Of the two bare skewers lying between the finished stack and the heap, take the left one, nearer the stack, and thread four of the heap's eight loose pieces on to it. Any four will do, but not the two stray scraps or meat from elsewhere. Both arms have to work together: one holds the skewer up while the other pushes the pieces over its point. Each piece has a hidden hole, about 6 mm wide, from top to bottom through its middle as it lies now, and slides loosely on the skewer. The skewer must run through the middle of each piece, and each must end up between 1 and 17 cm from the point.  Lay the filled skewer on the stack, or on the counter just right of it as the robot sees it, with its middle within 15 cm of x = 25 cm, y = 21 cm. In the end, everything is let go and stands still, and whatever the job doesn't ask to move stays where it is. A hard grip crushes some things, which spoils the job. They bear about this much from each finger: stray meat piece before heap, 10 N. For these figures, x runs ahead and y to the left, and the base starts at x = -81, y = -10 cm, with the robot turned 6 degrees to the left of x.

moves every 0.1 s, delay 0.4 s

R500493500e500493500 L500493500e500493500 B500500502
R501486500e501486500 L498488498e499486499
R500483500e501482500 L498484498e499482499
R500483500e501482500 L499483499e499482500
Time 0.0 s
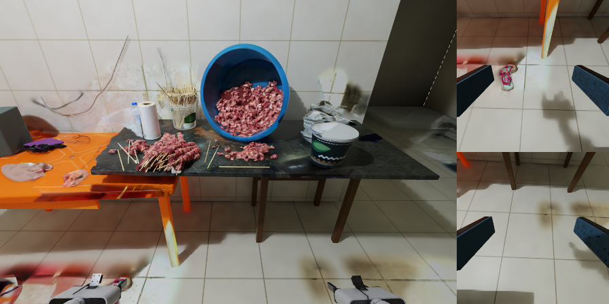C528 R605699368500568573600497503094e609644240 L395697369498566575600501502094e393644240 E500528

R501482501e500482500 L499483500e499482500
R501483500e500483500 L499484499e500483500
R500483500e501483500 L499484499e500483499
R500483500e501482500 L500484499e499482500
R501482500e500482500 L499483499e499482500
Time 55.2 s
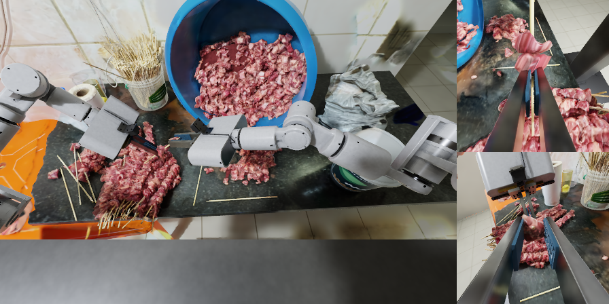C555 R463618341412539527536518592020e600600304 L449636343574566488483501401003e363600293 E500556

hold
R500500500500500500514
R500500500500500500510
hold
hold
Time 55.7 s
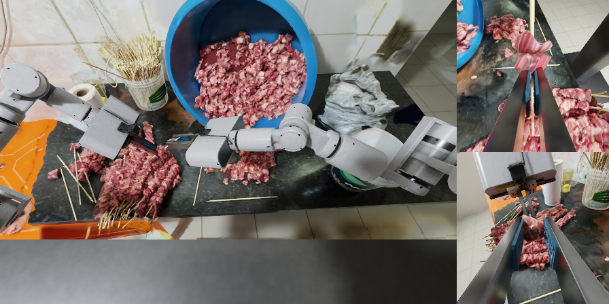C555 R462619341412539527536518592020e598600304 L449636343574566488483501401003e363600293 E500556

hold
hold
R513497496
R526494491
R536501495499502495506
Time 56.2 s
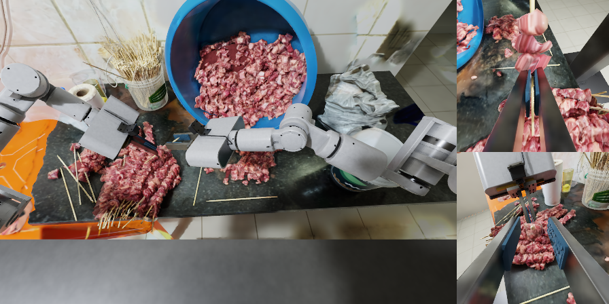C555 R462619341412539527536518592030e599600304 L449636343574566488483501401003e363600293 E500556

R542510499497504491506
R533524512495506484500
R521536523493507478500
R517537525493507476500
R517536524493508476500e462482511
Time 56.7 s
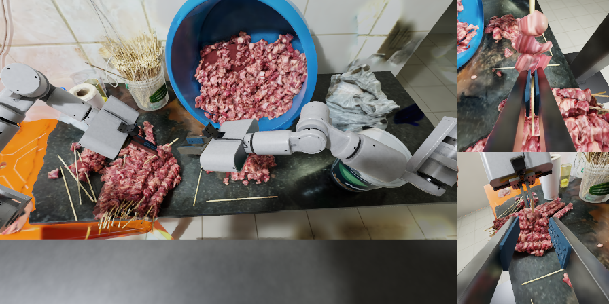C555 R473620338414544527538519591034e606599304 L449636343574566488483501401003e363600294 E500556

R516540525493508478500e457487506
R515546526493507479500
R509546523494506482500
R505546522495505486500
R502537512497502492500
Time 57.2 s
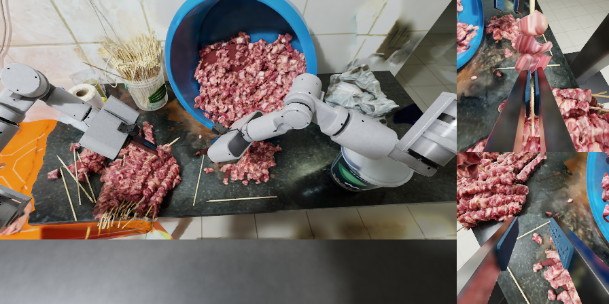C555 R486640350444577530557510582036e596590310 L449636343574566488483501401003e363600293 E500556

R500527503
R500513501
R500503500
hold
hold
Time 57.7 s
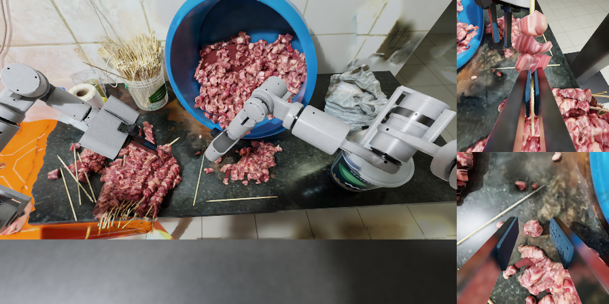C555 R490662360468591526564501577036e577586308 L449636343574566488483501401003e363600293 E500556

hold
R498510498
R498520497
R499519497
R499516498
R500513500
R500511500
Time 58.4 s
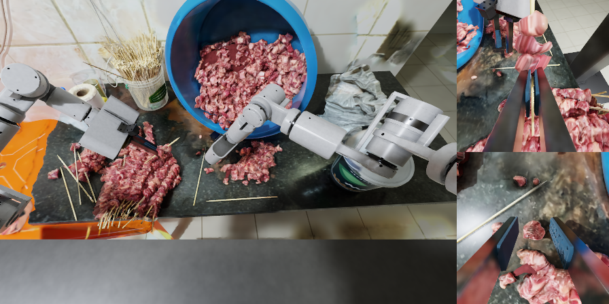C555 R489667360468591526565501576036e575588307 L449636343574566488483501401003e363600293 E500556

R500507499500501500473
R500502499500501500473
R499500500499500500483
R500500500499500500495
hold
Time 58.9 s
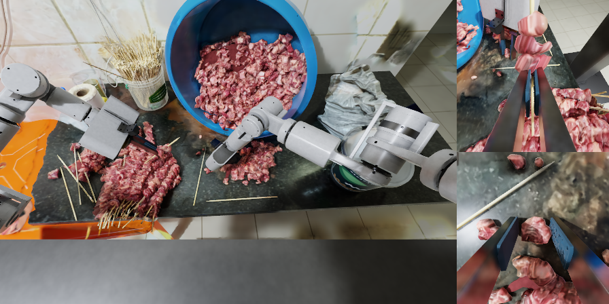C555 R489675360468591526565501576031e574591305 L449636343574566488483501401003e363600293 E500556

hold
hold
R500487500500500500506
R500474500
R500464497501499503500
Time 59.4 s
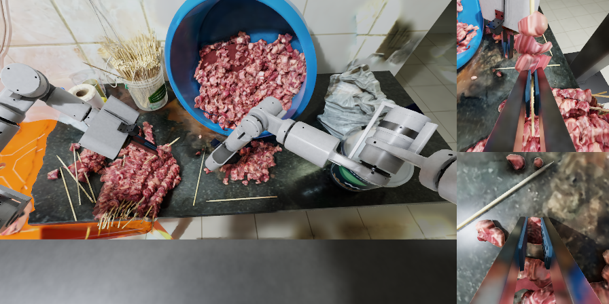C555 R489675360468591526565501576013e573591305 L449636343574566488483501401003e363600293 E500556

R500456493502498506500
R499454484505495513500e545514503
R498454476507493520500e558526495
R501455474507494521500
R499456473507494521500
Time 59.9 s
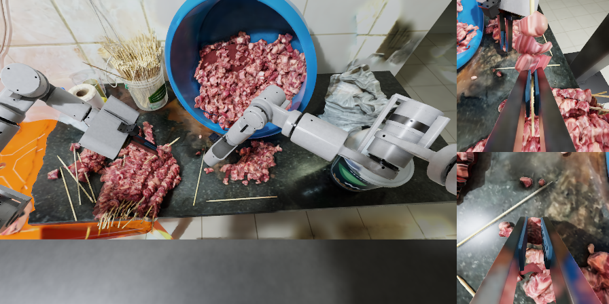C555 R488663358464590526564503577013e579590307 L449636343574566488483501401003e363600293 E500556

R497455471508493522500
R499456472507493522500
R499458474506493521500
R499460476506494520500e528516479
R490471488504497513500e507510489
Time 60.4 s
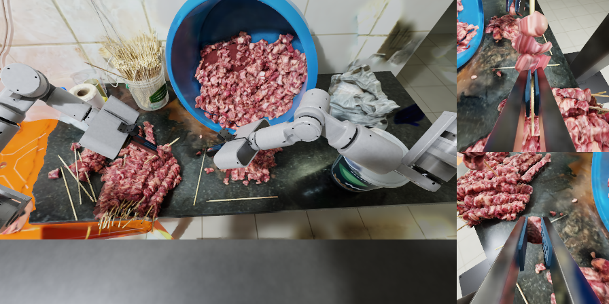C555 R486637344432566530551514585013e605599304 L449636343574566488483501401003e363600294 E500556

R483482500501499506500
R481487506
R481491508
R489495505
R497498501
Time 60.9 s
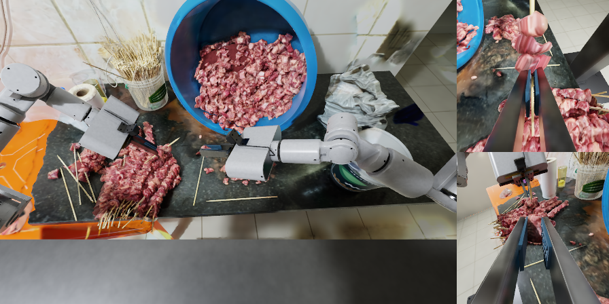C555 R483618334412538527537519591013e619606296 L449636343574566488483501401003e363600293 E500556

hold
hold
R497499502
R494498503
R493497503
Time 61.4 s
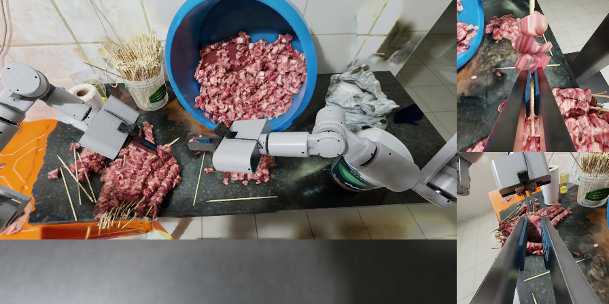C555 R477614335411536527536520591013e613605299 L449636343574566488483501401003e363600293 E500556

R492497503
R492496503
R493496503
R493497503
R492497503
R492496503
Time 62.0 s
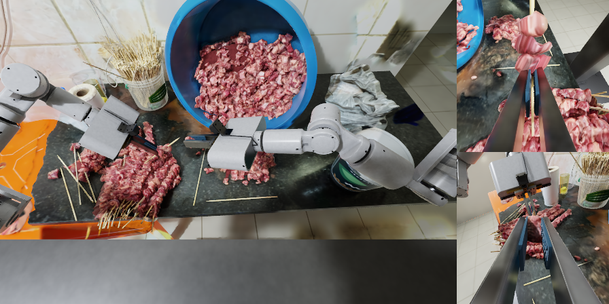C555 R474613337411536527536520591013e609604300 L449636343574566488483501401003e363600293 E500556

R492496503
R493500503
R493503503
R492504502
R492504502
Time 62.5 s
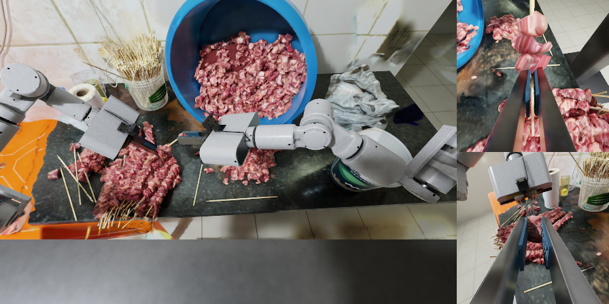C555 R470612339411536527536520591013e605603301 L449636343574566488483501401003e363600293 E500556

R493505502
R494506501
R494507500
R494507501
R494507501
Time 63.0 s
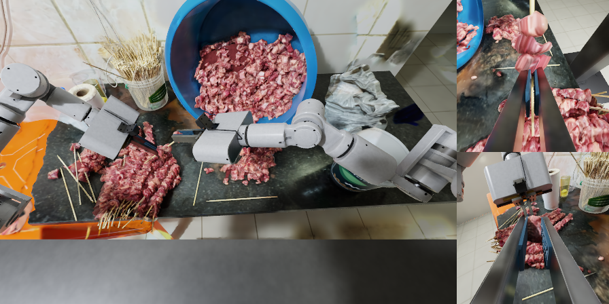C555 R466613341411536527536520591013e601603302 L449636343574566488483501401003e363600293 E500556

R494506501
R494506501
R495507501
R497504500
hold
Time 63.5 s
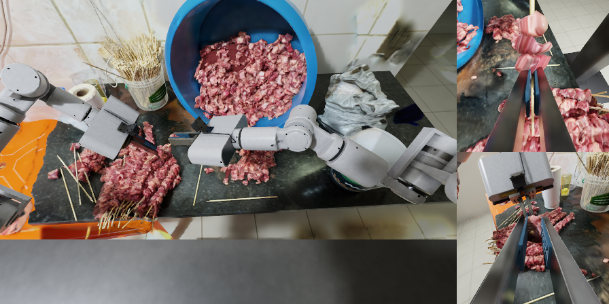C555 R463617341411536528536519591013e598605301 L449636343574566488483501401003e363600293 E500556

hold
hold
R500500500500500500514
R500500500500500500514
R500500500500500500506
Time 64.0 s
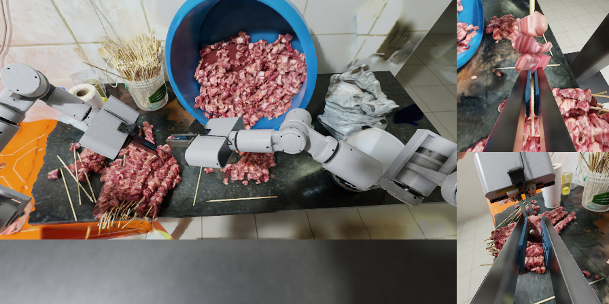C555 R461619341411536527536520591013e597605300 L449636343574566488483501401003e363600293 E500556

hold
hold
hold
R514496495500500500505
R527493490500500500505
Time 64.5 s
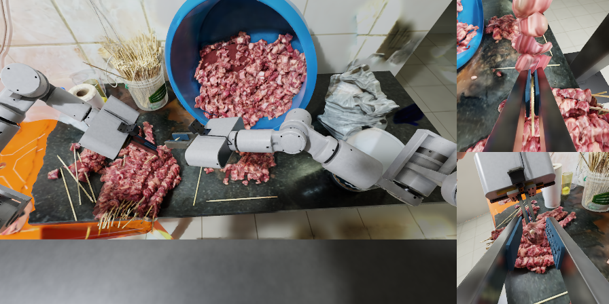C555 R461619341411536527536520591026e597605300 L449636343574566488483501401003e363600293 E500556

R540499492500501496507
R550505495498503492505
R555519504496506485500
R556530513495508479500
R555532515495508477500 L502501500498495502498
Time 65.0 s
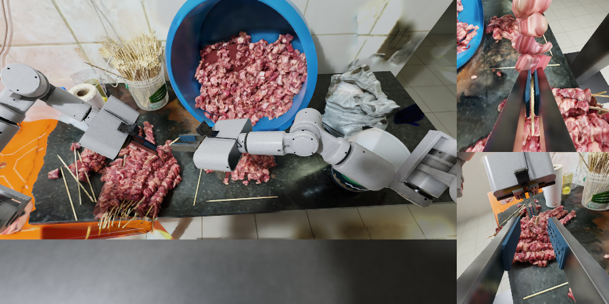C555 R468617338411537527536520591032e604605300 L449636343574566488483501401003e363600293 E500556

R555532515494508477500 L503502501496490504498
R554531514494508478500 L505504502494484507498
R554530514494508478500 L506505503493479510498
R541523511496507483500e495491506 L507505503493479510498
R528516507497505488500e494496503 L507504503493479509498
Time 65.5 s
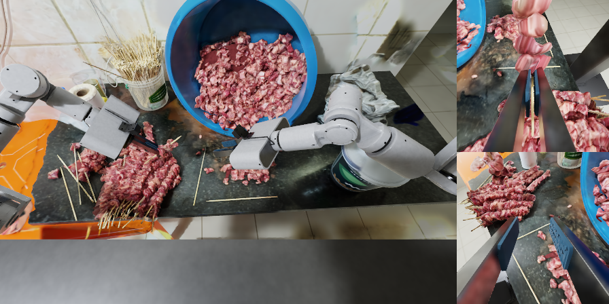C555 R497630342432566532552513584035e616597304 L450636343573567490488499401003e363601293 E500556

R513508503498502494500 L507504503493479510498
R503501501 L507505503493478510498
L507505504493478510498
L507504503493479510498
L507503502493479510498
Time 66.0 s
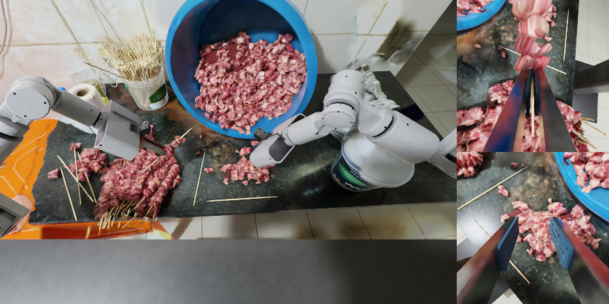C556 R520644348461586532564501577035e616591308 L453639345561579506530484406003e365603293 E500556

L507503503493478510498
L508504503492479510498
L508503502492479509498
L509508502493479509498
L509514503493480509498
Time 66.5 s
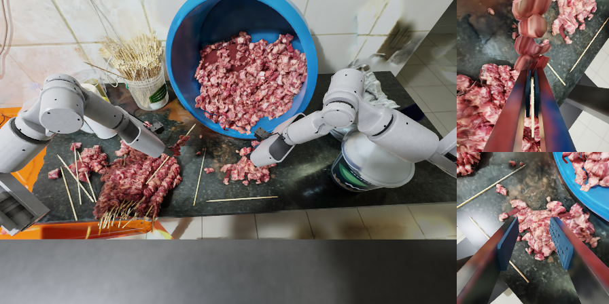C556 R520644348461587532565501576035e616590308 L457642346540591515569481431003e377603300 E500556

L510522503494482508498
Re501494502 L510528503494484508498e538509496
Re501494503 L511535503494485507498e538511492
L513540501495485506498
L510537500495487506498
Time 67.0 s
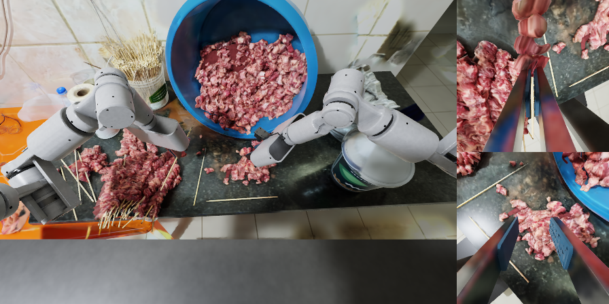C555 R520644348461587532564501576035e616590308 L461648347517598512594488467003e396601306 E500556

L508530501496490504498
L505521501498495502498
L502514500
L501512500
L500512500
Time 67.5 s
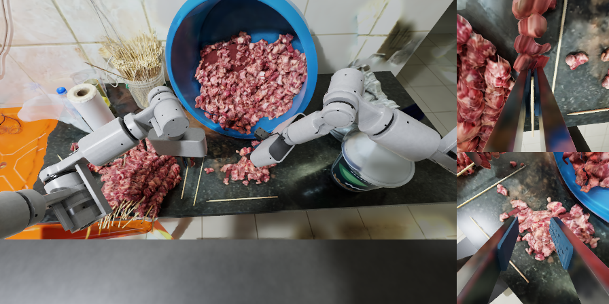C555 R520643348461586532564500577035e616589309 L466667349502600504600498494003e413604304 E500556

L500506500
hold
hold
hold
L499500500500499500517
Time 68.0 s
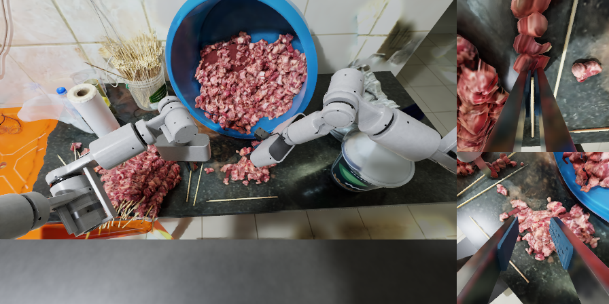C555 R520643348461586532564500577035e616589309 L467674349501600503600499497003e416604303 E500556

L500500500500499500517
L500500500500500500510
hold
hold
hold
